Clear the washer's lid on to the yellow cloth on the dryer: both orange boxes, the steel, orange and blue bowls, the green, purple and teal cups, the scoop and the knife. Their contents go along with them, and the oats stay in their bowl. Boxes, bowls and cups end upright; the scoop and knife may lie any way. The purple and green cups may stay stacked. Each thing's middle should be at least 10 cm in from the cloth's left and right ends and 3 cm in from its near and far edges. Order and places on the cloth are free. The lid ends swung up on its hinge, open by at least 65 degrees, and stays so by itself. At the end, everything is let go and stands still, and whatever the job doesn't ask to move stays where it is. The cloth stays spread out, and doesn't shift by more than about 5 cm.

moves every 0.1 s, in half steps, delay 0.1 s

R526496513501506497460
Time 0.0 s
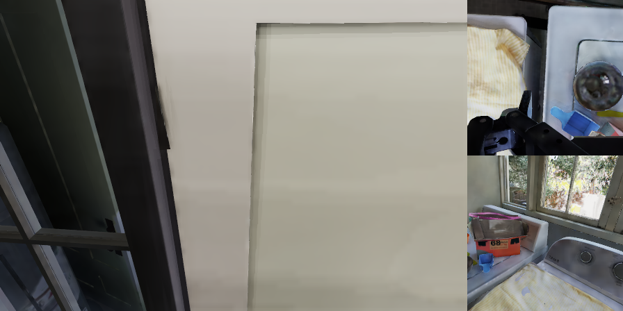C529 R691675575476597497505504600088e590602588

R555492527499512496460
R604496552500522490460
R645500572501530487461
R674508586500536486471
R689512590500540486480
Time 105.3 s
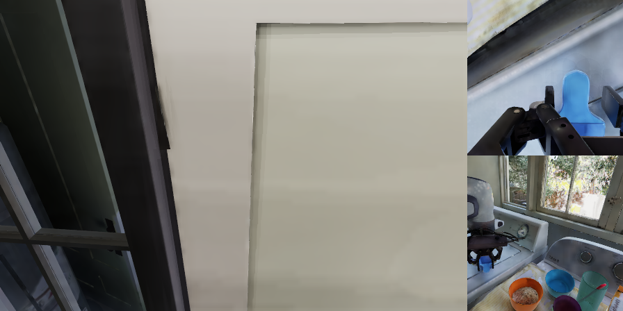C529 R717743572499600500418499558050e634598582

R500504493501496497460
R501504494501496497464
R497504495502498499473
R496504498500498500481
R494504499501500502481
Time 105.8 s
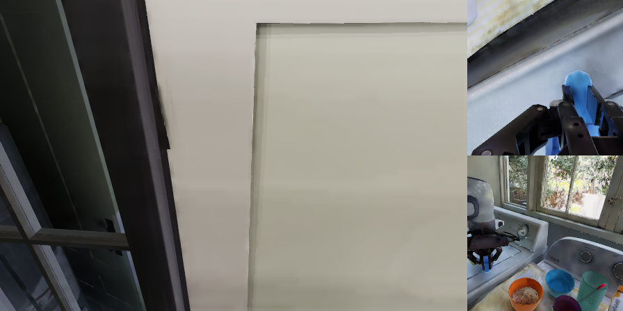C529 R718743572500600500417500556019e634598582

R494504499501500502481
R494504499
R496504501
R496504501
R497504502
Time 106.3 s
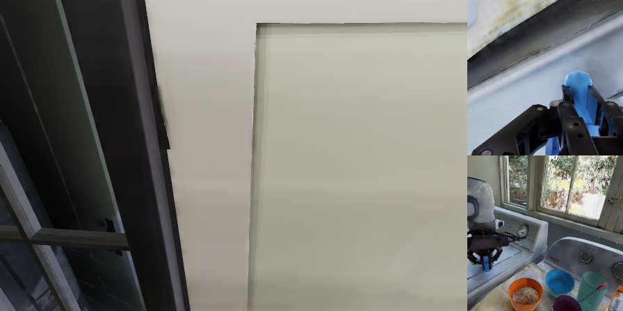C529 R718743571500600500417500555019e634598582

R497504502
R497504502
R497504502
R497502502
R497502502
R497502502
R497502502
R498502504
R498502504
R498502504
R498502504
R498502504
R498502504
R498480504
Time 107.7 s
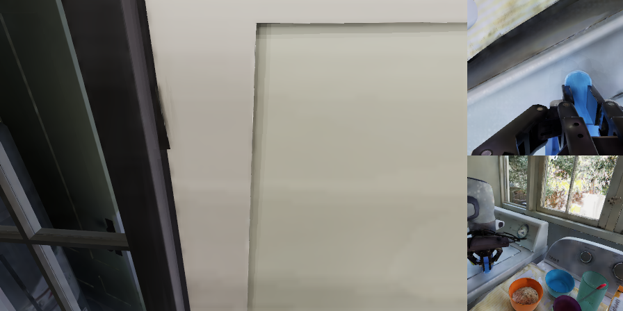C529 R718744571500600500417500556019e634598582

R499456506
R498418501500506500490
R499382498499510498490
R501376480499534496490
R498384462498558494490
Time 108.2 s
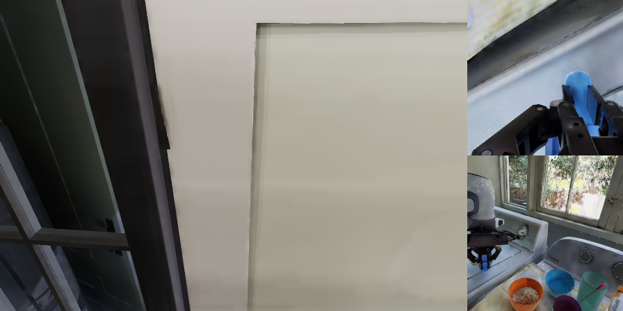C529 R716739571497600501418497558019e630597583

R490410451497574495490
R487432446498582497490
R484448445498586497490
R485458447498586497490
R483462448498586497490
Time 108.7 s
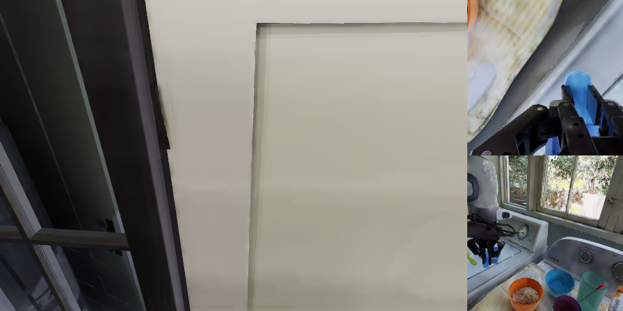C529 R714729562498600501451498587019e620597585

R482464449498588497490
R482464449498588497490
R482466449496588498490
R482466449496588498490
R482466449496588498490
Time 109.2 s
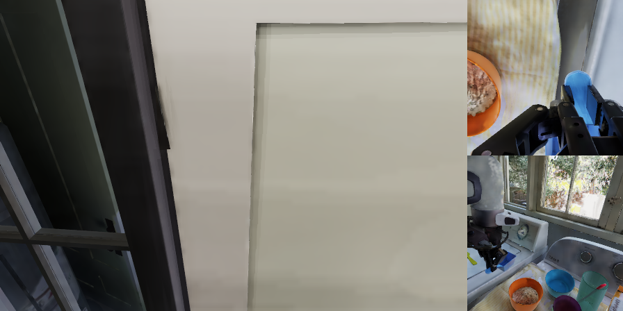C529 R710728552498600502502499600019e620597585

R482466449496586498490
R482466449496586498490
R483466448496586498490
R483466448496588498490
R483466448496588498490
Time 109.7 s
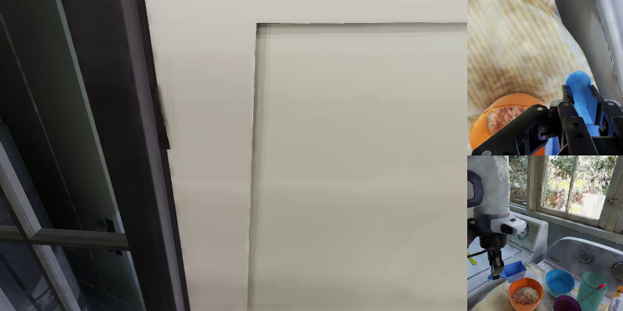C529 R706729542498600501552500586019e620597585

R485466447496588498490
R488466448496588498490
R490466446496588498490
R491466445496586498490
R491466445496586498490
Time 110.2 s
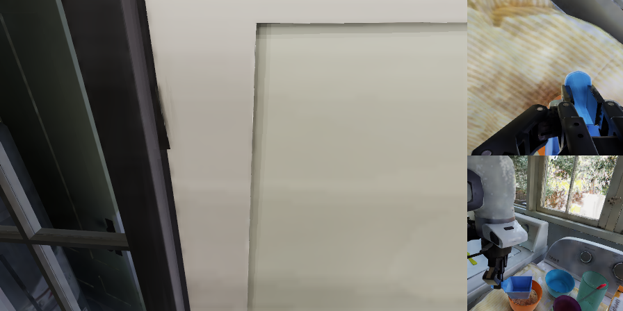C529 R702728533499600501588500547019e620597585

R492468442497588499490
R492470442497588499490
R493472441497588499490
R496474442500588500490
R495474440500586500490
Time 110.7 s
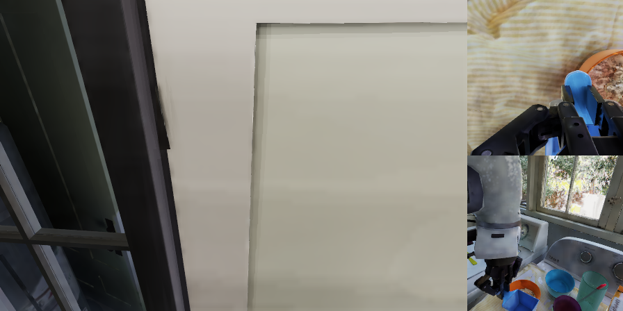C529 R698727523500600500600500496019e621597585

R495476440500586500490
R495476440500588500490
R495476440500588500490
R497478439500588500490
R497478439501588502490
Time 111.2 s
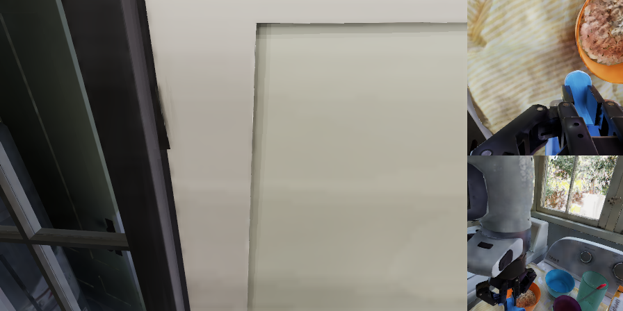C529 R695727513500600500584500446019e623597582

R497480439501586502490
R497482439499586503490
R497486443499580503490
R497488446498574501490
R498494448498566501490
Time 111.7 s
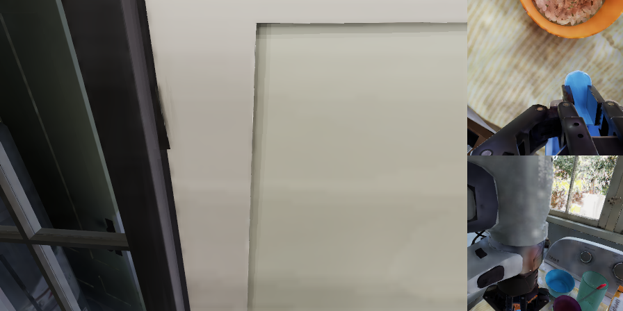C529 R692728503500600501547501412019e626597578

R499498450498562501490
R502524457498548501490
R505548462496536501490
R508552470496522501490
R510548476494514499490
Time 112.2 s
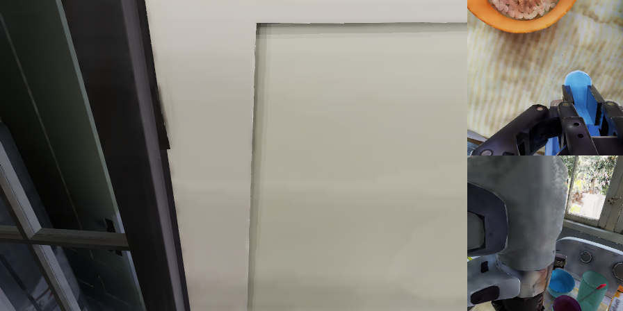C529 R690735499500600503518503402019e630598572

R507534478493508500490
R505522479493506500490
R504506481493504500490
R502500482493504500490
R500498483493502500521
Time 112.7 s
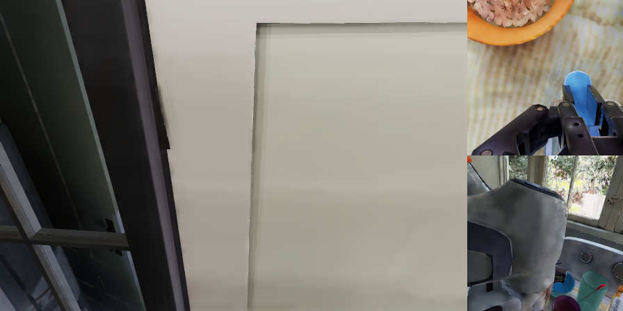C529 R690742498500600503515503401019e633600565

R500496483494502502521
R500496483494502502521
R502492482493502500512
R503486483493504500500
R504486488496502501500
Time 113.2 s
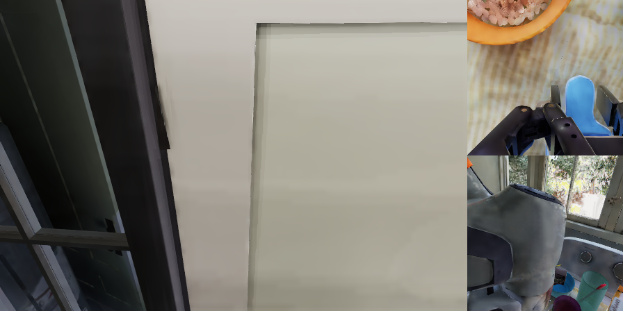C529 R690744498500600502514502401040e634600564

R503486493
R505488497
R503490501
R501492504
R499494506
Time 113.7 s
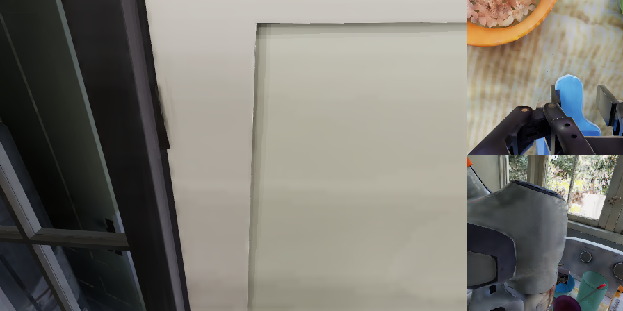C529 R690742496500600500514500401040e634600564

R497496507
R496498505
R495500506
R495500503
R497500502
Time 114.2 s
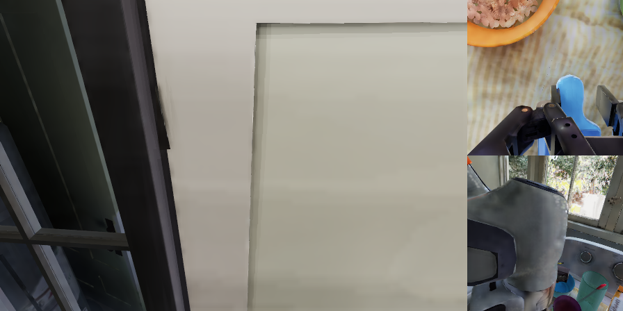C529 R691742496500600500514500401040e633600565

hold
hold
hold
R500472500
R500444500
R507410517499494498500
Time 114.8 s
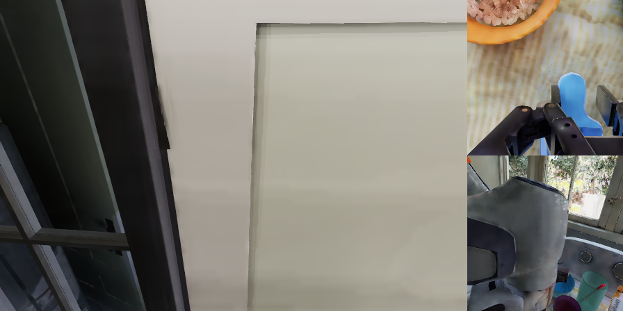C529 R690741496499600501514501401040e633600567

R515386536499490498500
R530408589498474497500
R540440635499460496500
R547478672502450496500
R544502689502446496500
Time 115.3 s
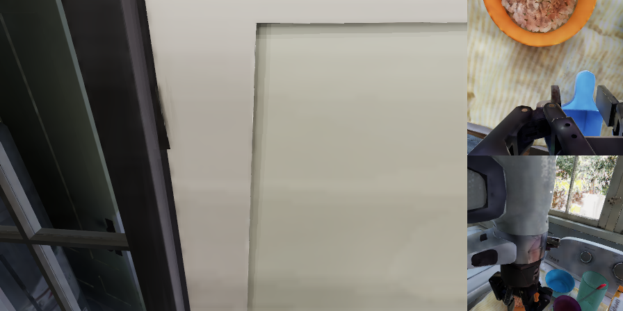C529 R693726504498600499522500403040e626597579

R541512688502446496500
R539512682502446496500
R542510676501446494500
R545510673501446494500
R547510672501446494500
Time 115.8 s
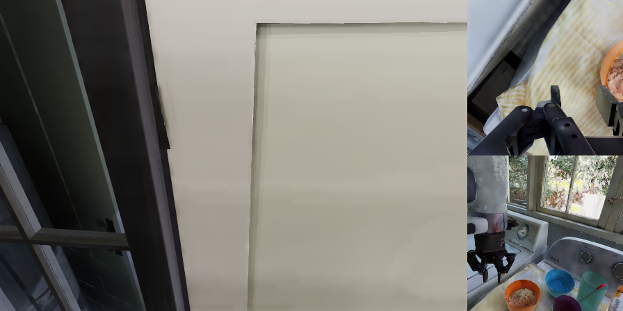C529 R703727543497600500556502417040e618597591

R548512674501444494500
R549512673503444493500
R552514673503444493500
R557514673504446492500
R561516675505446494500
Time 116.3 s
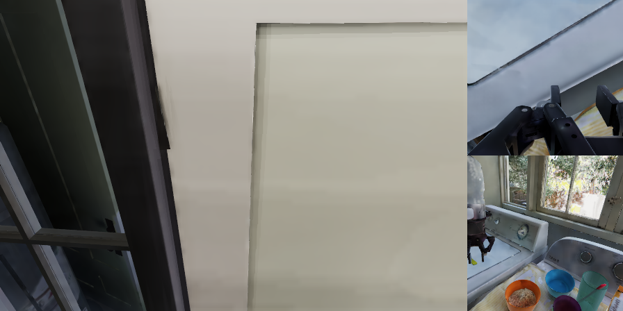C529 R710728576497600498581501441040e615598595

R567520677507446495500
R572528681508446497500
R572538669509450499500
R568548655509454499500
R557554617509468499500
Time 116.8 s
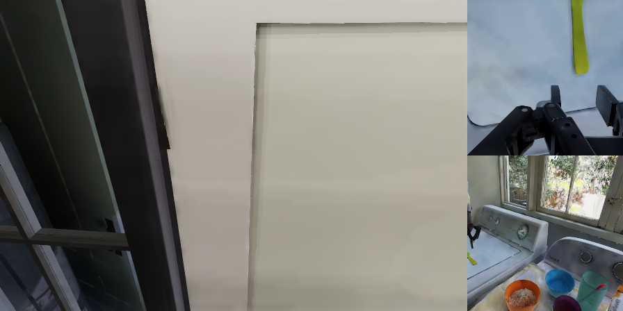C529 R717730606499600495596500472040e620598595

R547560585510480500500
R537548553510490500500
R530532535509494499500
R528518527509498499500
R525510522508500497500
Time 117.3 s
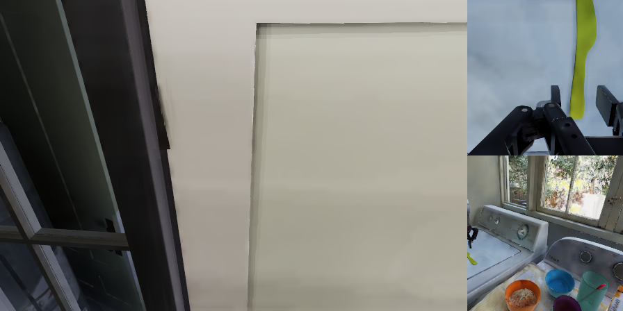C529 R721737617498600497599501483040e632598592

R525508519507500495500
R521508517507500495500
R517508515505500497500
R511508509
R508504504
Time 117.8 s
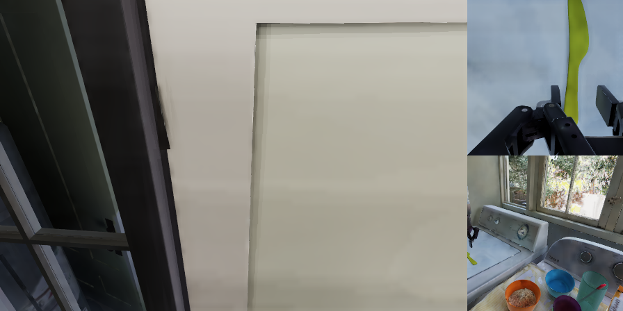C529 R723738619500600499599500483040e635599591

R504502502
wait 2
R498498497
R498498497
R498498497
R498498497
R498498497
R498498497
R498498497
R501520497
R502540499
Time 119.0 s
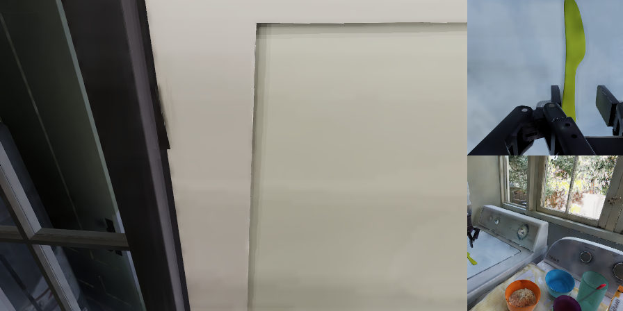C529 R724738619500600500599500483040e637599590

R503560501
R502574503
R499570503505500504500
R498560504505500504500
R497550502
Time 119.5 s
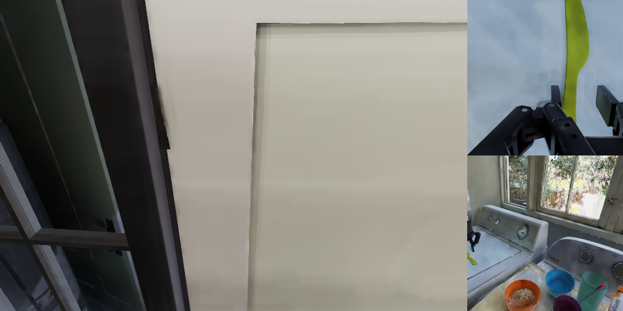C529 R724746619501600498599499484040e644601587

R497540502
R498528504
R498520504
R499514506501500502460
R499510506501500502460
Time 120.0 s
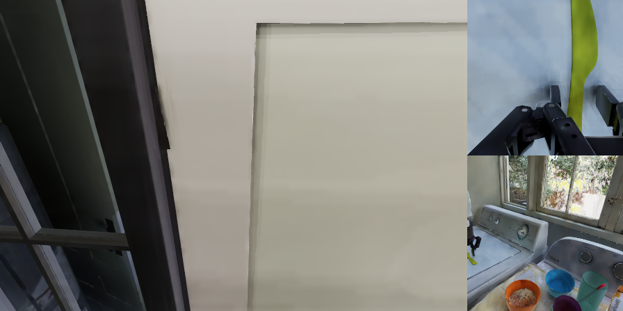C529 R724751618500600499599500484040e649603585

R499508506501500502464
R499508506501500502473
R499508506503500501483
R499508506503500501484
R498508504501500502484
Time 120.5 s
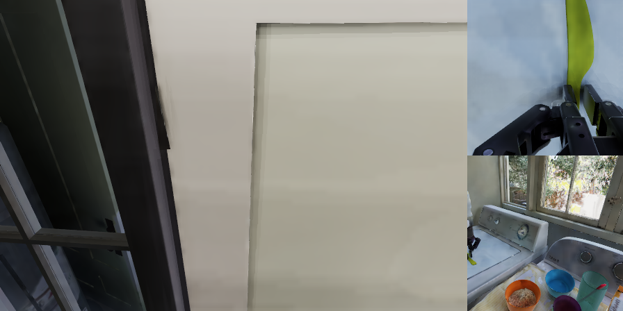C529 R724751618500600499599500484016e650603585

R498508504501500502484
R498508504
R497508502
R497508502
R497508502
R497508502
R497508502
R497508502
R497508502
R497508502
R497508502
R497508502
R497508502
R497508502
R497508502
R497508502
R497508502
R497508502
R497486502
R497464502
R490434482501506502490
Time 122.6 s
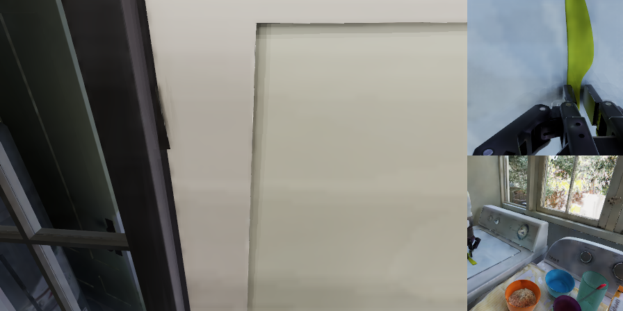C529 R724751619500600499599499484016e649603586

R484406460501512502490
R469394402496528501490
R453396355494542499490
R435410319493552500490
R423424302493558500490
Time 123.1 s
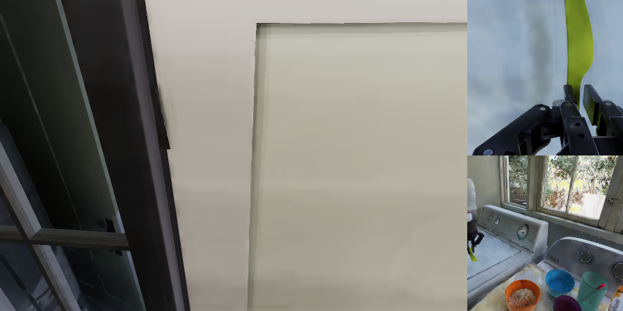C529 R724740609499600503594502467016e637599589

R415432304493560500490
R409436313496560501490
R401438323497560499490
R396438329499560498490
R387440337499560498490
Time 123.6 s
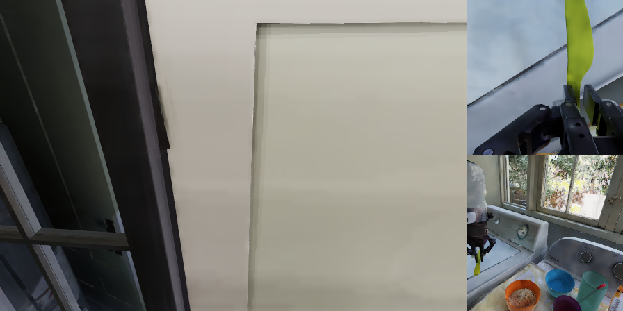C529 R713731572499600500575501433016e618597593

R382440344500560500490
R375442351500560500490
R371444356498560501490
R367456358498558501490
R368466363497556502490
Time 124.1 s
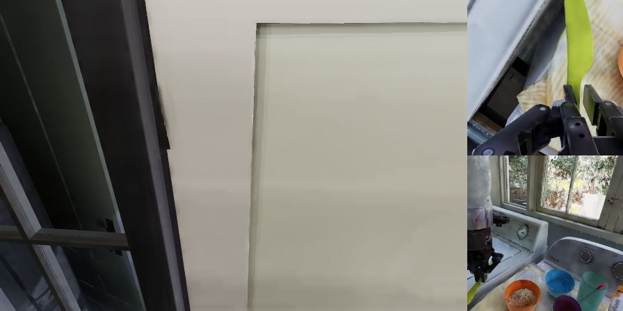C529 R694723541500600501544501410016e609599599

R381492381497550502490
R393516399499544503490
R424554436499530503490
R453588460498520501490
R474608484499510503490
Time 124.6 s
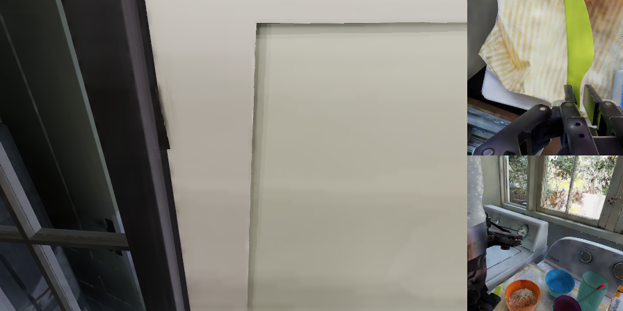C529 R677723521501600501518500402016e610599600

R485616496
R489594498
R493572497
R495550496
R495538496
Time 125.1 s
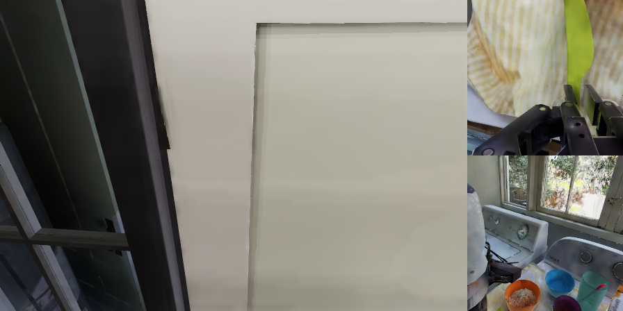C529 R674743519500600501514501401016e621597585

R495520496
R493510497
R493504497497500502514
R493502497497500502514
R493502497498500501514
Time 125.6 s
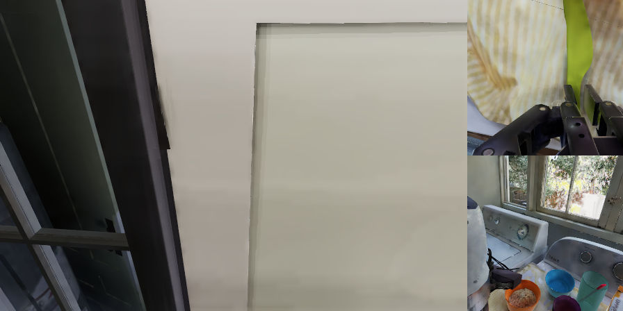C529 R674747519500600501513501401020e624597581

R492502498498500501506
R491500501
R491500501
R491500501
R491500501
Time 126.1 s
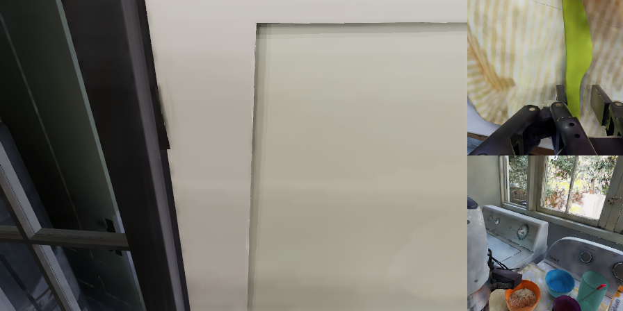C529 R674747519499600500514500401030e625597581

R494500502
R494500502
R495498503
R495498503
R495498503
R495498503
R497500502
hold
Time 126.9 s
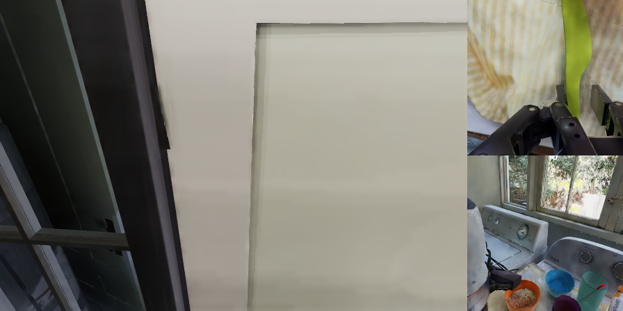C529 R673747519499600500513500401030e624597581

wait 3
R501476502
R501454502
R501426502
R504402499
R508400494499500498540
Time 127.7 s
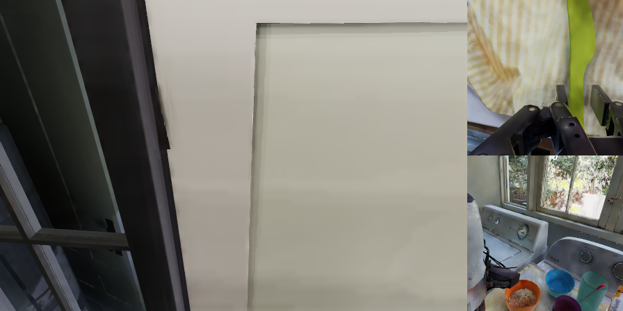C529 R672744520498600501513501401030e622597585

R513408494498500497540
R515432494499498496540
R517454493499498496540
R518468495502498496537
R519478496502500496528
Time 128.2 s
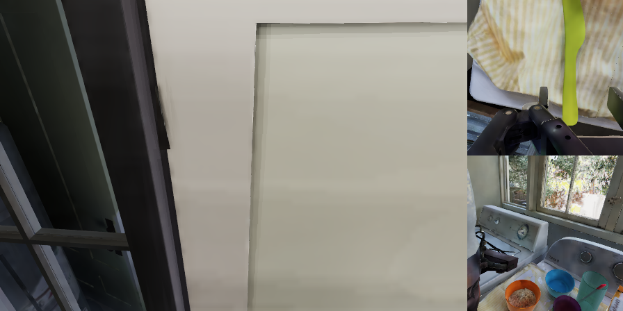C529 R671734519498600499513499401065e615598596

R519480496502500496519
R519480496502500496510
R519480496
R518484497
R513490501
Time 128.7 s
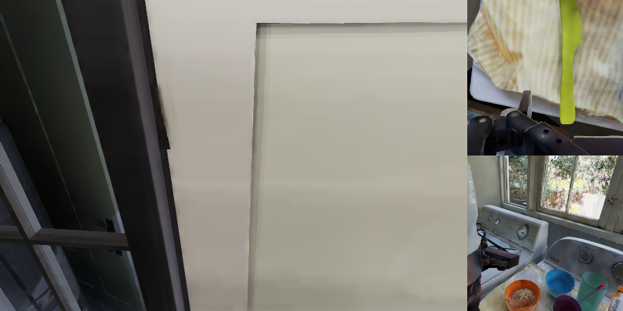C529 R672732519498600499514499401088e614598597

R508496502
R502500503
hold
hold
R502502503500496500500e501500497
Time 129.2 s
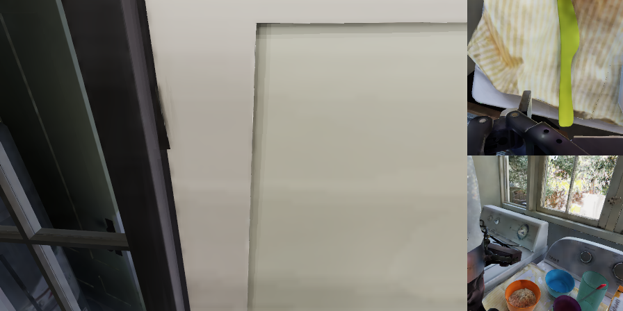C529 R673731519500600500513500401088e614598597

R510504510499484503500e499500496
R521506520496466505500e499498491
R534508532494446509500e495498486
R548512545489426512500e495498482
R559514557487406516500e496496476
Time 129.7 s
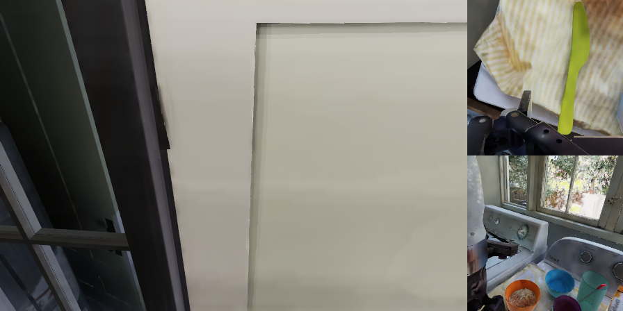C529 R676731522499600499526500404088e613598596

R570518569484386519500e499496471
R579520582482370520500e503496466
R587524598482356520500e507494461
R594524615479344519500e513494459
R595526634479334519500e519494457
